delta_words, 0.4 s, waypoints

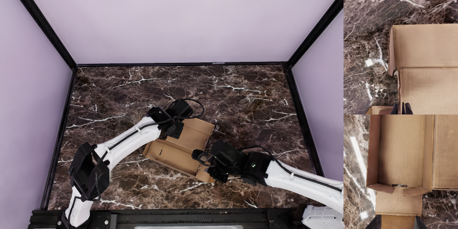R 138 814 154, -41 90 16, 39 1 92, 37. L -10 814 314, 6 95 31, 93 6 -37, 2. Camera 908, -1 91 42, 100 1 0

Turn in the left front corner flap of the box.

R left 5 down 30 tipaway 0 close 1 L right 0 close 2
